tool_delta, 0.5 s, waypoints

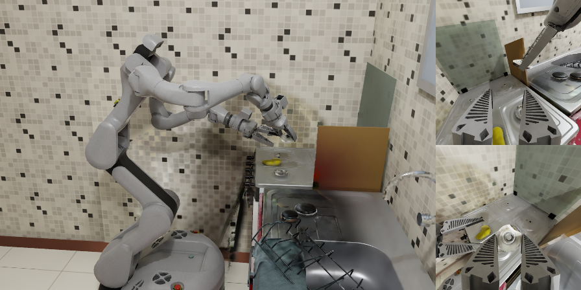R 322 609 1785, 48 73 48, 71 0 -70, 68. L 279 657 1887, 87 28 -40, -47 25 -85, 84. Base. Camera 825, 0 34 94, 100 0 0

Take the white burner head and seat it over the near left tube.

R500500500500500500495 L579549502501507515501 B500500500
